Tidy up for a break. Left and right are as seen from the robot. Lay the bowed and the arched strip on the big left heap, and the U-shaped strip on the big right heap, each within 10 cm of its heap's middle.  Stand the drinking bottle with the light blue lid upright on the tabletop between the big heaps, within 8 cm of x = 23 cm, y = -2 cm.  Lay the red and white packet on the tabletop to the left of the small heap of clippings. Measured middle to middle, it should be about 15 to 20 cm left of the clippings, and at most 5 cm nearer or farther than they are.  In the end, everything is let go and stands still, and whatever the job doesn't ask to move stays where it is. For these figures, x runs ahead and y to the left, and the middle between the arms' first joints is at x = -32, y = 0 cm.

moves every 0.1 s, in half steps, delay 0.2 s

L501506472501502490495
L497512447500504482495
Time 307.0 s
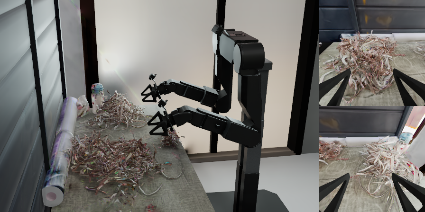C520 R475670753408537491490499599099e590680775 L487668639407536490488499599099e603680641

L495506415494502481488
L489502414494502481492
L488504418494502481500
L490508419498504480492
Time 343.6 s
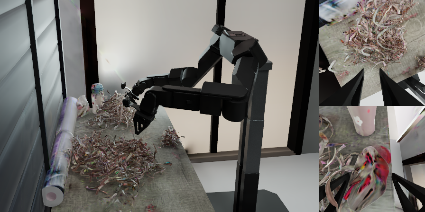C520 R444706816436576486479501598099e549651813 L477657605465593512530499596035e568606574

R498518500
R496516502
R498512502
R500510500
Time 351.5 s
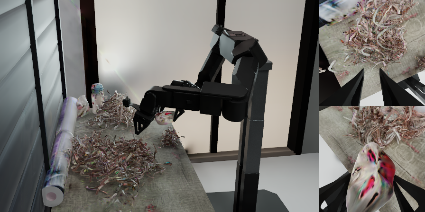C520 R508676683465578448416499554091e546669778 L477657605465593512530499596035e568606574

R514502445500492502490e478496458
R521504428500490500490e475494445
R516494445498492500490
R515504449498492500490
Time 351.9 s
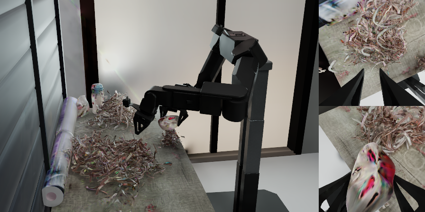C520 R512677672468578446413499550091e544670770 L477657605465593512530499596035e568606574

R516516443500490500490
R519524432502490500490
R513506449498492502490
R506522464e488494479
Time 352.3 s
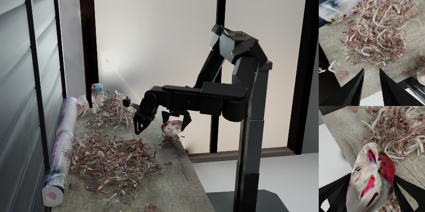C520 R516680661472578444410500544091e542669762 L477657605465593512530499596035e568606574

R497546468e494496483
R502568464
R504546478
R506542482
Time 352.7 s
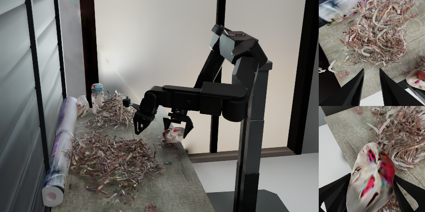C520 R516686653472576442409499542091e541669756 L477657605465593512530499596035e568606574

R501552486
R501570490
R504548496
R507534495
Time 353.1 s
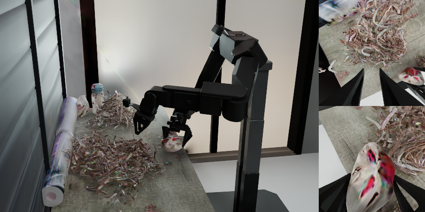C520 R515695649472576442409499542091e542669753 L477657605465593512530499596035e568606574

R505526490
R507530493e497498494
R508526497e494498497
R506518499
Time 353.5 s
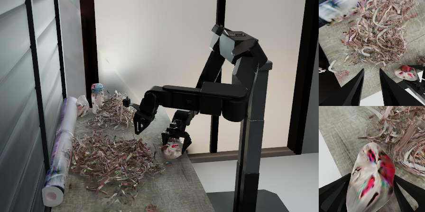C520 R515702648472577442409499542091e543670753 L477657605465593512530499596035e568606574

R496512500
R496512502
R500514500
R502514500
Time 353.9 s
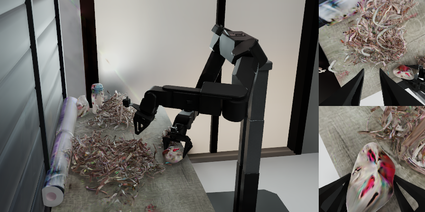C520 R516707648473577443409499542091e543670752 L477657605465593512530499596035e568606574

R504514500
R504508498
R504506500
R504506500
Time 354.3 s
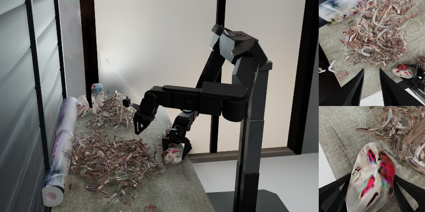C520 R515709648472577442409498542091e543670752 L477657605465593512530499596035e568606574

R504504500
R504506500
R504504500
R502504500
R502504500
R502504500
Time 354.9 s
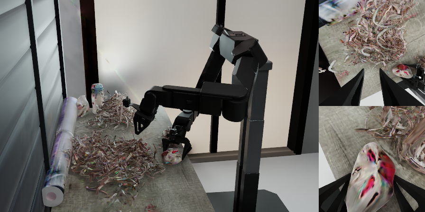C520 R515709648472576442409499542091e543670752 L477657605465593512530499596035e568606574

R502504502
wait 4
R502502502502498498514
R502502500500498498510
R498500500500500500509
R496494500
R498496500
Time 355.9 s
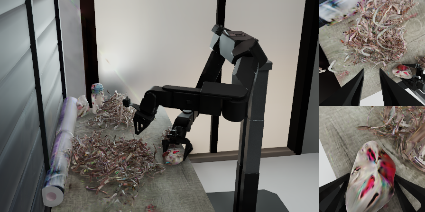C520 R516710648474577442409500541097e543670752 L477657605465593512530499596035e568606574

R498496498
R498494498
R492466499
R486436499
R487396507
R482368516493498505500
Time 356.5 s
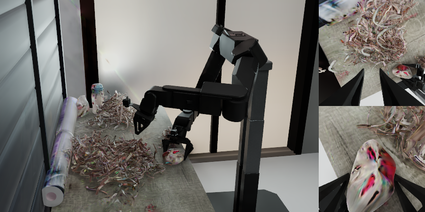C520 R517709648475579444409500541099e543669752 L477657605465593512530499596035e568606574

R480392540497492510492
R476426556501488510492
R475452570507488509494
R477464546503494508500
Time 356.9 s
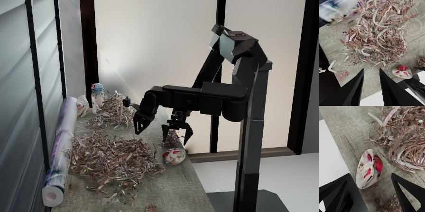C520 R516691653476579444407498537094e538667756 L477657605465593512530499596035e568606574

R480458540501492508491
R485458553505488507491
R473452568505488511500
R471466551503494510500
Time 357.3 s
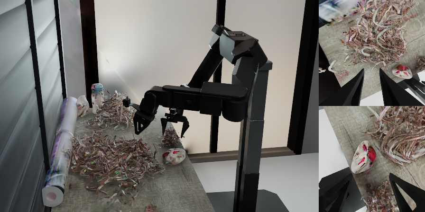C520 R514687664479582447405494529084e534663766 L477657605465593512530499596035e568606574

R479468546503492508492
R487466553505486507492
R475458570507488511495
R470470555505496509500
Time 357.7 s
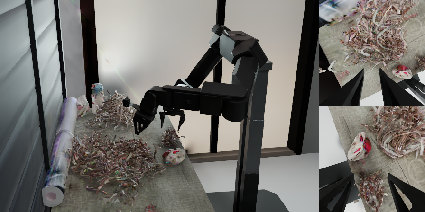C520 R512683674480584450403490521076e530658776 L477657605465593512530499596035e568606574

R481474548503492508493e479458548
R489474553505486507493e478452554
R476472576509486511500
R478482554505494509500
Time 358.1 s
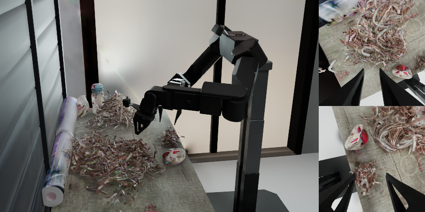C520 R509680686481586452402486514068e527652786 L477657605465593512530499596035e568606574

R485484547503494506494
R487482551503488506494
R477480572507490509500
R474486560507498509500e497452550
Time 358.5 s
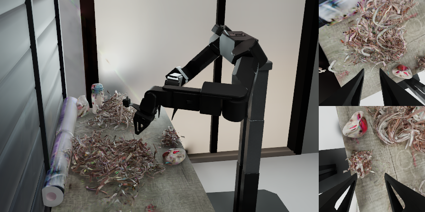C520 R507679697482588456402482505062e526645796 L477657605465593512530499596035e568606574

R481484548503494506494e500456544
R489488553505486507494
R483492573507488507500
R482494558507496507500
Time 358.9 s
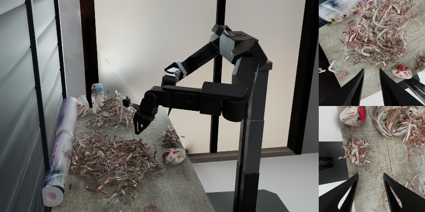C520 R503678709481589459402478498056e526637806 L477657605465593512530499596035e568606574

R483494551507496507494
R487494553506488505494
R476494574509490507500
R471496563509498507500
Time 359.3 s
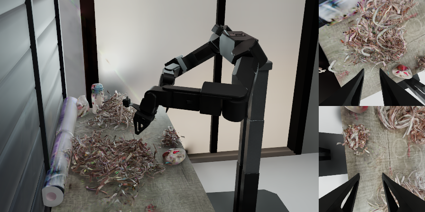C520 R502678720482590461403476490050e528630814 L477657605465593512530499596035e568606574

R476496554507496507494
R482496557505488507494
R476496578509490509500
R473498566509500507500
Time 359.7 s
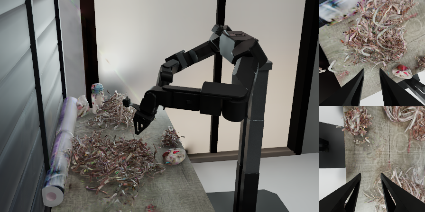C520 R499678731482591464405474482044e531624821 L477657605465593512530499596035e568606574

R478496554508498505494
R480494554507490507494
R472492576509490509500e527474529
R476494562507498507500e524482523
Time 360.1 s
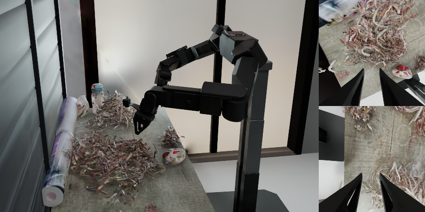C520 R497679743481593467407472474038e535618827 L477657605465593512530499596035e568606574

R474494554505500507494
R486502559508490505494
R478500574510492505500
R476494560508498505500
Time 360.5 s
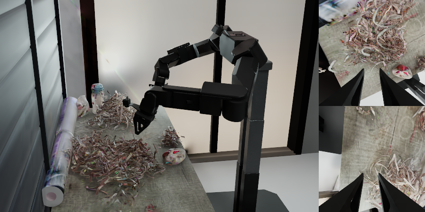C520 R494679754480594471411470466032e539614831 L477657605465593512530499596035e568606574

R473508548505498507495
R467524545505492509495
R471534551508492505500
R477550528506498503500
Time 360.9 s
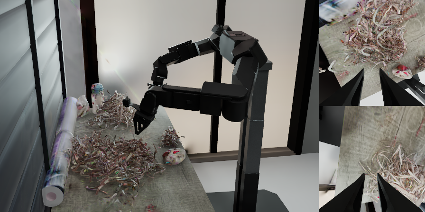C520 R490682766478594475414469459027e542611834 L477657605465593512530499596035e568606574

R486558503
R495560489
R496548483
R493528491
